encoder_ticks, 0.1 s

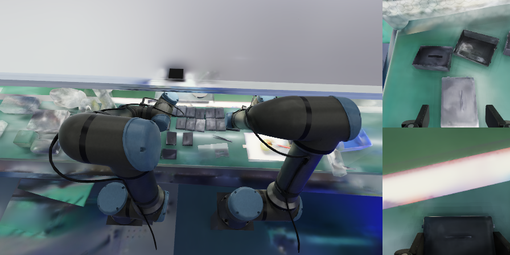R joints -88 -111 -128 -13 86 13, 537 -386 18, 33 -7 -94, -22 -98 0, 78. L joints -95 -100 -129 -55 123 -96, 372 231 63, -14 58 -80, 98 0 -18, 69. Camera -135 -45 1023, 49 1 -87, 4 -100 1
1043,784,590,1905,3032,2199,78,969,912,576,1421,3445,954,69

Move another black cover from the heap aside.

1045,813,584,1882,3031,2202,69,962,929,592,1385,3443,945,74
